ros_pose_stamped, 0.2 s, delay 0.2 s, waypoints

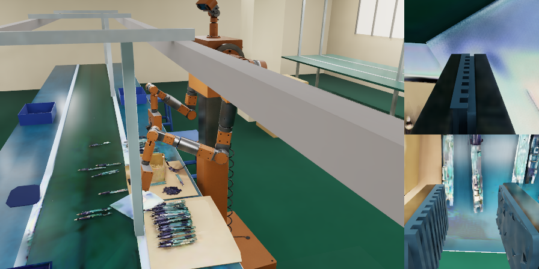R 240 -290 143, 1 0 -100, -2 -100 0, 25. L 460 248 88, 28 -2 -96, -5 -100 1, 0. Base. Camera 682 1627 878, -34 -88 -34, -93 36 0
right_pose: {position: {x: 0.2396, y: -0.2902, z: 0.1434}, orientation: {x: -1.000, y: 0.009, z: -0.003, w: 0.002}}
right_gripper: {position: 0.0254}
left_pose: {position: {x: 0.4602, y: 0.2478, z: 0.0879}, orientation: {x: 0.989, y: -0.022, z: 0.144, w: 0.007}}
left_gripper: {position: 0.0000}
base: {forward: 0.0000, left: 0.0000, turn_left: 0.000}

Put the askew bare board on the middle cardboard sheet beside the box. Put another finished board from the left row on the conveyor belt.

right_pose: {position: {x: 0.2395, y: -0.2904, z: 0.1433}, orientation: {x: -1.000, y: 0.007, z: -0.004, w: 0.004}}
left_pose: {position: {x: 0.4596, y: 0.2479, z: 0.0879}, orientation: {x: 0.989, y: -0.022, z: 0.143, w: 0.007}}
